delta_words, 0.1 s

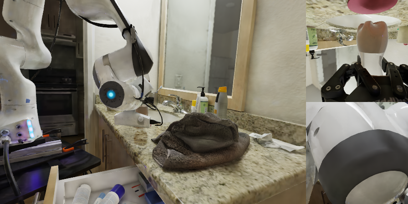R -46 100 766, 18 16 97, -98 -2 19, 49. Camera 216, 1 14 99, 100 -4 0

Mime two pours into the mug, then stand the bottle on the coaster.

R right 3 down 25 near 3 tipright 1 close 39
